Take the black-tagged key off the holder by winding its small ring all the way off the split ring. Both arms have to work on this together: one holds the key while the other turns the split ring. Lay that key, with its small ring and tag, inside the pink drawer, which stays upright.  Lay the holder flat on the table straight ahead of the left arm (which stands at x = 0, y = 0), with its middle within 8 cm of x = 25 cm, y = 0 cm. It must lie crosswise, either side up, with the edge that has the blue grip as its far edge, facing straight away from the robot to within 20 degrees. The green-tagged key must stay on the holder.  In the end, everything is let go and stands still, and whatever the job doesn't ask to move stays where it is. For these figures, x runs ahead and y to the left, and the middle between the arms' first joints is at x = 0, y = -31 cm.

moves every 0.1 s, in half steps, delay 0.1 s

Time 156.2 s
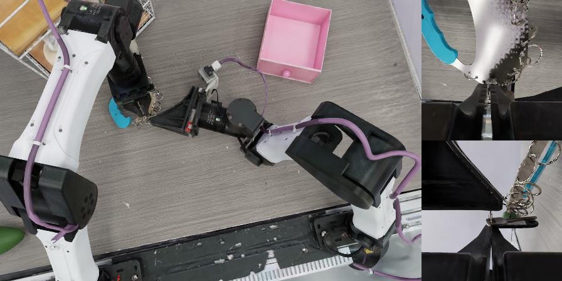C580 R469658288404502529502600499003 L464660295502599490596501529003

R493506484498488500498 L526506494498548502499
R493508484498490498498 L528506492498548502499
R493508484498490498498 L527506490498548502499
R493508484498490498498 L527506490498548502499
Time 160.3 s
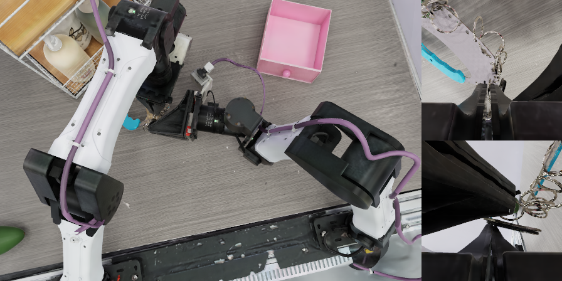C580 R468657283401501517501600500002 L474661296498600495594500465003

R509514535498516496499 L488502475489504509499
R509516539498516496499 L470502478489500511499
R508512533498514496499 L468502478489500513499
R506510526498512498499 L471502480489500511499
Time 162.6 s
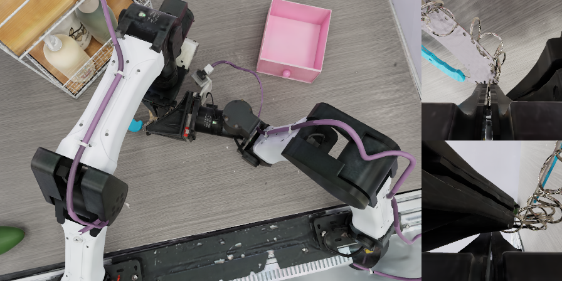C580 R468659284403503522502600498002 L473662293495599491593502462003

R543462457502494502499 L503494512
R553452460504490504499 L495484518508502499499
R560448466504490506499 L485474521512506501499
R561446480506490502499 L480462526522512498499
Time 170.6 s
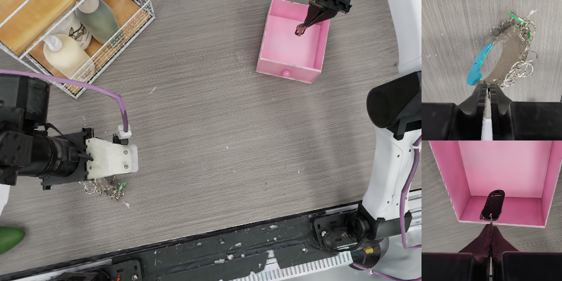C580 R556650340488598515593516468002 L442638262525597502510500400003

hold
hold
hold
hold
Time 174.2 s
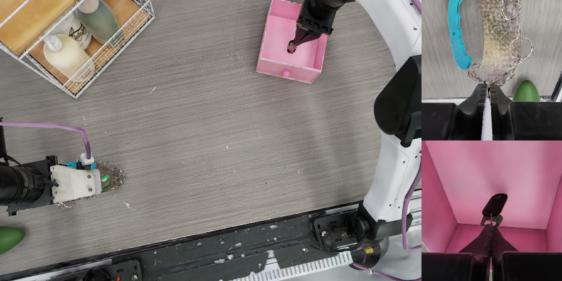C580 R555670339488598514593516468002 L419650251512599502517500401003

R492532476500500498499 L450582479495502516499
R494540468494502496499 L455580483497502514499
R499544462492502495499 L461578485497502514499
R500528476496502496499 L467574488497500512499
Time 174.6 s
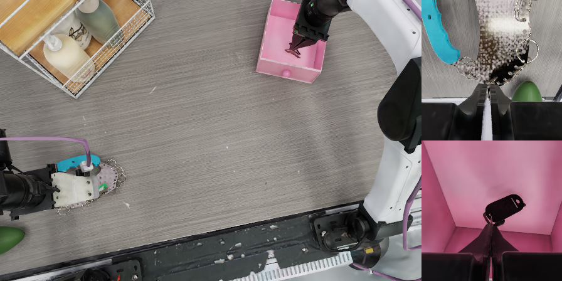C580 R554674337488598514594516469002 L413660249505600501519500402003

R496508494 L473570490497500510499
R494492506508502501499 L479556491495502508499
R493490509508502501499 L485552487492502505499
R494490504506502502499 L487552487492504503499
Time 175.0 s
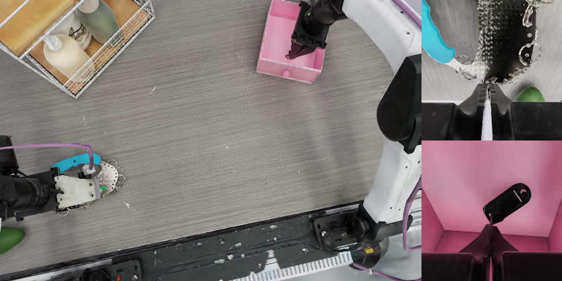C580 R555678334489599511594514469002 L410666248501600503520503402003

R494488502 L491554481490504501499
R496488500 L492550478488504499499
R496486500 L495548480488504499499
R498484502 L497546480488504499499
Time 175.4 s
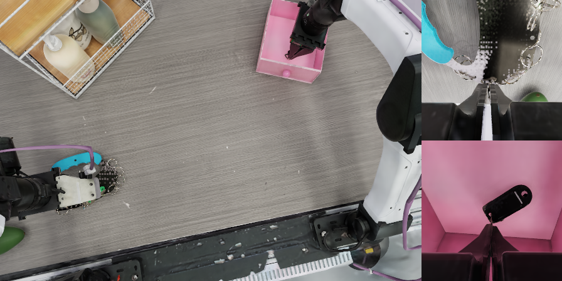C580 R554679334489599512594514468002 L408670249500600504520504402003

R498484504 L498548476488504499499
R498488504 L500548474488504499499
R500496502 L500542476488502499499
L500536476488502499499
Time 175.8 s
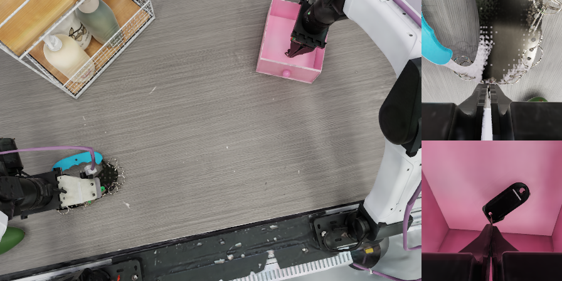C580 R554676335489598514593515468002 L408673249500600505520504402003

L500530476488502499499
L502530476488502499499
L502530474488502497499
L504530472486502497499
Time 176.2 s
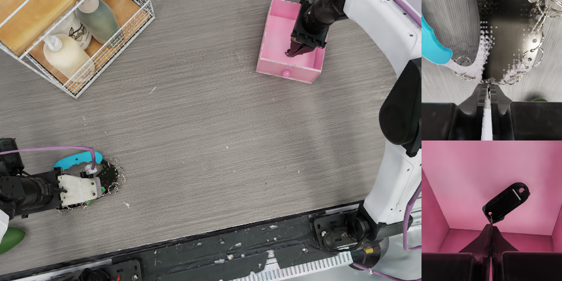C580 R554676335489598514593515468002 L407673249499600505520505402003

L502524476488502497499
L503514484492502499499
L500504494
hold
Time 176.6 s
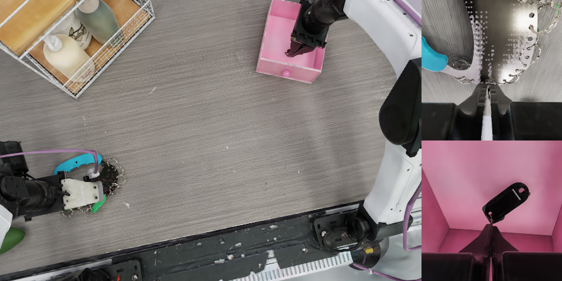C580 R554676335489598514593515468002 L408677247500600500519500402003

hold
hold
hold
hold
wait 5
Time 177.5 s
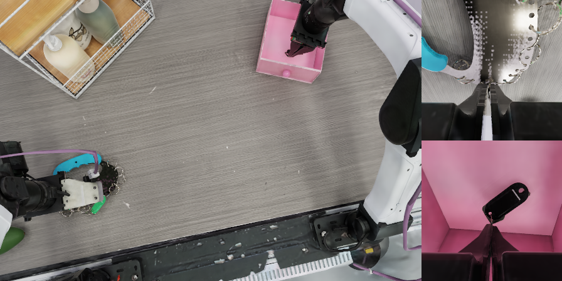C580 R554676335489598514593515468002 L407677247500600500519500402003

hold
hold
hold
hold
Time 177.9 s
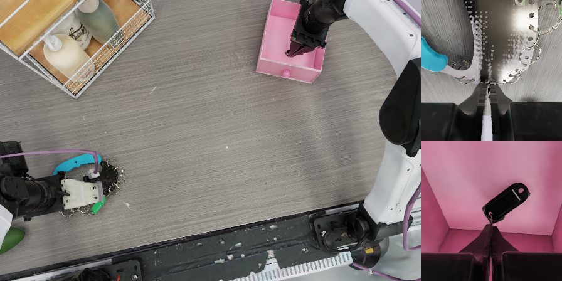C580 R554676335489598514593515468002 L407677247500600500519500402003

hold
hold
hold
hold
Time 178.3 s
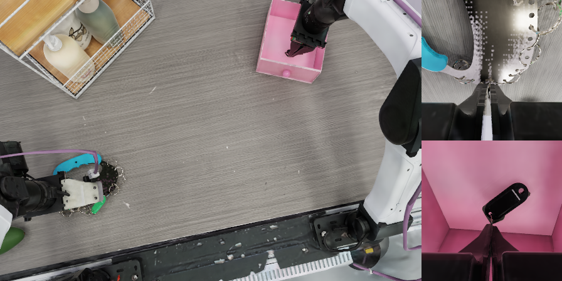C580 R554676335489598514593515468002 L407677247500600500519500402003

hold
hold
hold
hold
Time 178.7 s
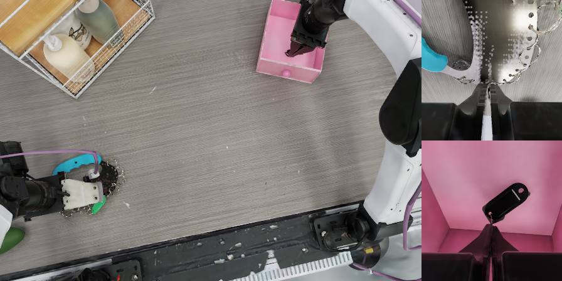C580 R554676335489598514593515468002 L407677246500600500519500402003

hold
hold
hold
hold
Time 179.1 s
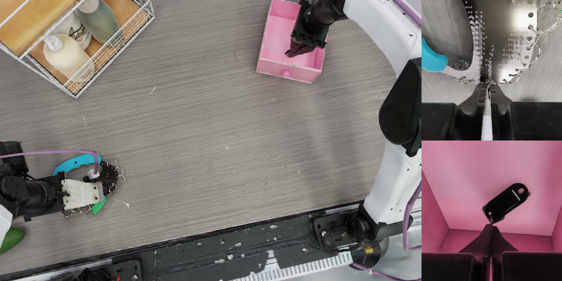C580 R554676335489598514593515468002 L407677246500600500519500402003

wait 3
R500498500500500500515 L500500500500500500515
R500498500500500500515 L500500500500500500515
R500498500500500500513 L500500500500500500513
hold
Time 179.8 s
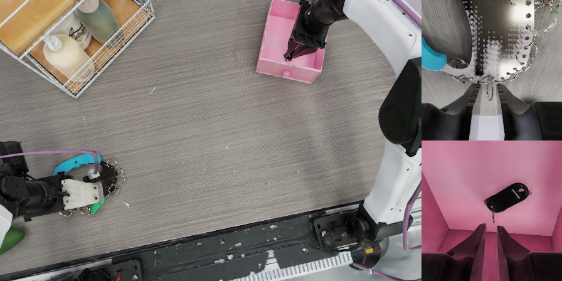C580 R554677335489598514593515468015 L407677246500600500519500402016

hold
hold
hold
hold
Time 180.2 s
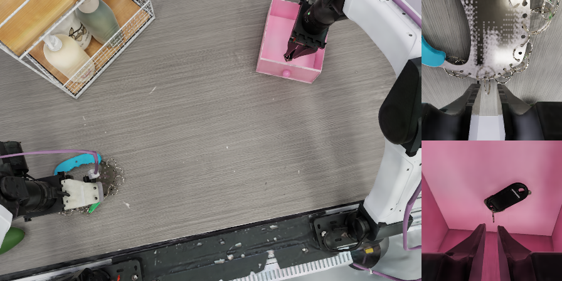C580 R554677335489598514593515468016 L407677246500600500519500402016

hold
L500496500
L500490500
R498480502 L500470502
R500460500 L500450504
R500442500 L499432510
R502434494 L501422512508500499500
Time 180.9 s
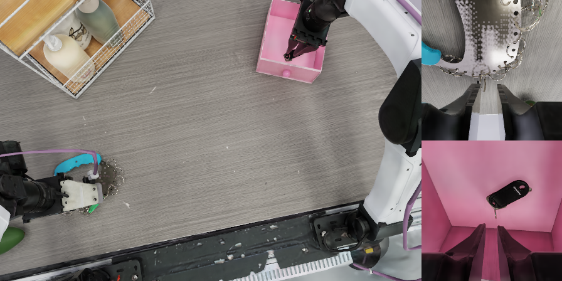C580 R554674335489598514593515468016 L408674245501600497519497402016

R501424488500500502500 L507420510509500483500
R503414484502500504500 L513422507510500465500
R503400482506500506500 L521426509513502451500
R501382482511500509500 L531432510514506441500
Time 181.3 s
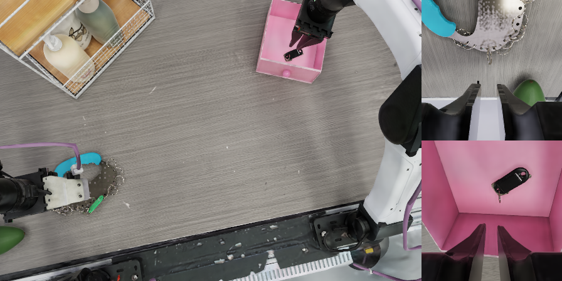C580 R554666335489598514593515468016 L406663247506600501522500402016

R501364482515500511500 L545440511511510435500
R499352482517500515500 L549442513513510433500
R501384482515500513500 L551440516514510437500
R503424482509500509500 L553442516512504447500
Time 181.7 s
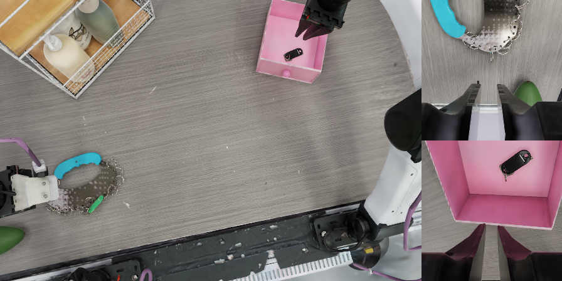C580 R553652335486597519593519469016 L406655248531595506522498403016

R503458482502500506500 L547456515509502461500
R501474486 L539472509508502473500
R499476492504500506500 L529482508507502481500
R500476496504500506500 L521486509507502487500
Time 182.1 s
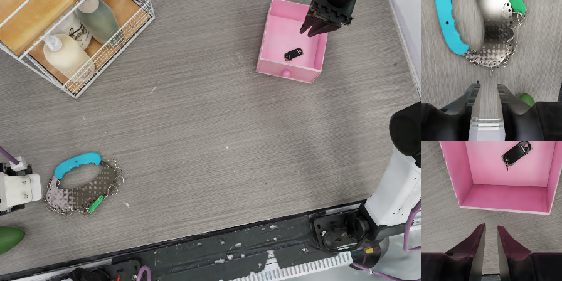C580 R554647333485597519593521469016 L410650249545589507521497402016

R500478498506500506500 L515488511507500489500
R500478498506500504500 L513488511507500491500
R500484498 L511490511505500492500
R500494498 L507492508504500496500
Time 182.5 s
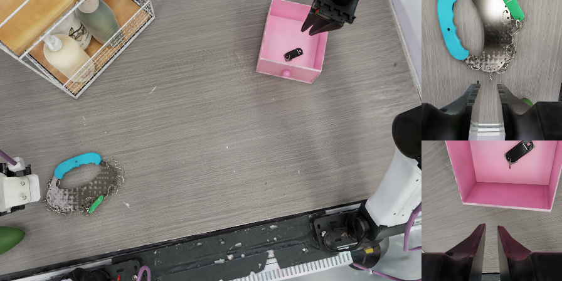C580 R554644333483596521592523469016 L412649249548587508521498402016

R500506500 L504496504
R500514500
R500512502
R498510504
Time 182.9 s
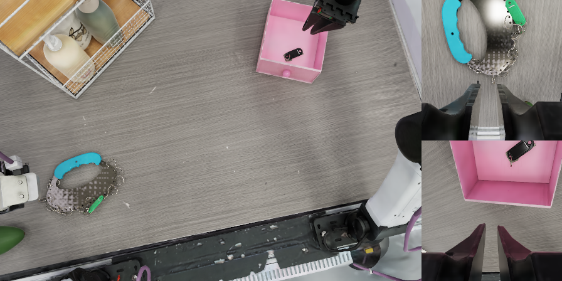C580 R554643332482596522592524469016 L413648250550586509521498402016

R498508504
R498506504
R500506502
R500506502
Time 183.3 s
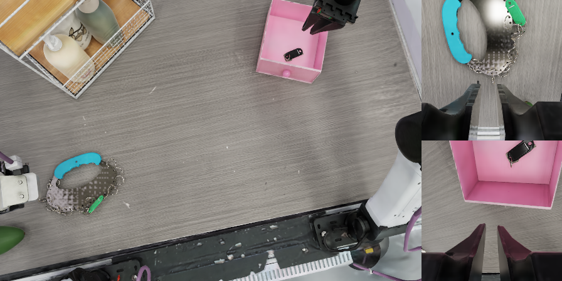C580 R554643333482596522592524469016 L413648250550586509521498402016

R500506502
R500506502
R500506502
R500506502
R500506502
R500506502
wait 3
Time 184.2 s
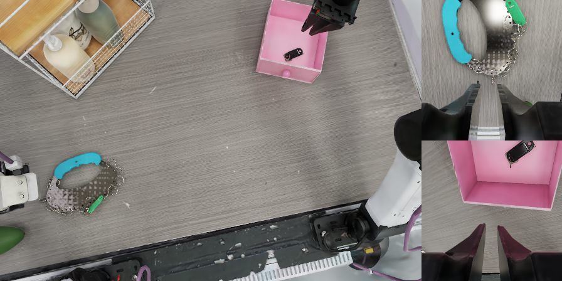C580 R554644333483596521592524469016 L413648250550586509521498402016

hold
hold
hold
hold
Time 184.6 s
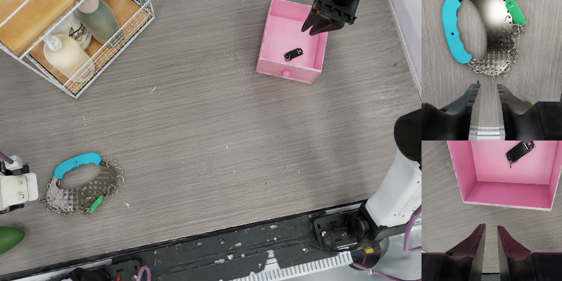C580 R554644333483596521592524469016 L413648250550586509521498402016

hold
hold
hold
hold
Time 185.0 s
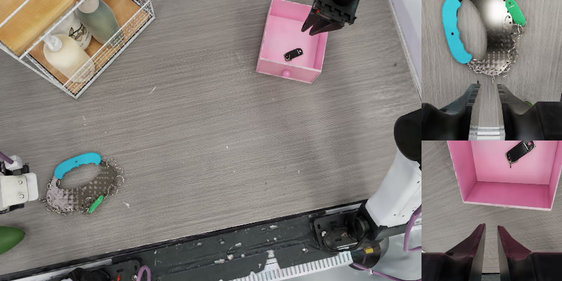C580 R554644333483596521592524469016 L413648250550586509521498402016

hold
hold
hold
hold
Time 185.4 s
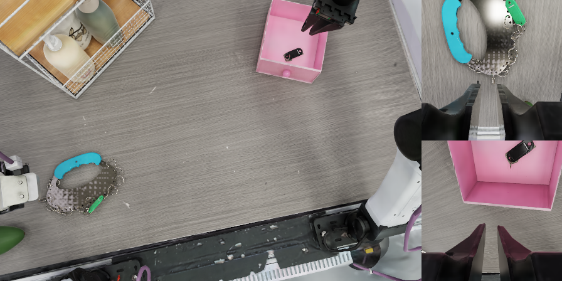C580 R554644333483596522592524469016 L413648250550586509521498402016

done
